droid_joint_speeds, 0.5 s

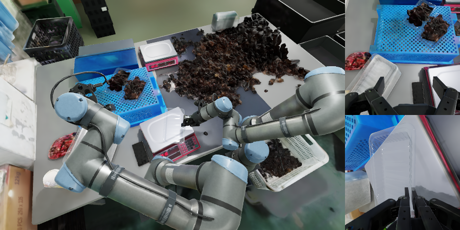R joints -33 -76 -151 -4 95 83, 309 -22 161, 26 57 -78, -32 -71 -63, 7. L joints -44 -53 -110 -84 70 41, 376 371 438, 50 1 -87, 0 -100 -2, 88. Camera -90 207 1055, 47 -19 -86, -37 -93 0

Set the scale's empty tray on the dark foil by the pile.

[0.00, 0.02, 0.01, -0.04, 0.00, 0.00, 0.92, 0.00, 0.00, 0.00, 0.00, 0.00, 0.00, 0.00]
